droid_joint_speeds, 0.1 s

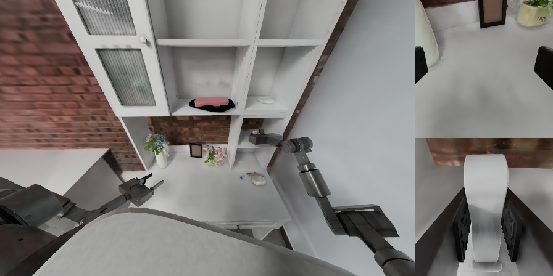R joints 154 -82 -120 -68 28 58 8, 793 -144 323, 85 32 -42, 35 -94 0, 20. L joints -75 -18 166 -123 86 63 -125, 398 443 142, 91 -24 -35, -26 -97 0, 94. Torso joints 273. Base. Head 14 37. Camera 54 14 803, 77 20 -60, 25 -97 0

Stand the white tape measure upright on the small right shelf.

[-0.18, -0.13, 0.30, 0.06, -0.17, -0.04, -0.36, 1.00, 0.00, 0.00, 0.00, 0.00, 0.00, 0.00, 0.00, 0.00, 0.000, 0.000, 0.000, 0.00, 0.00, 0.00]
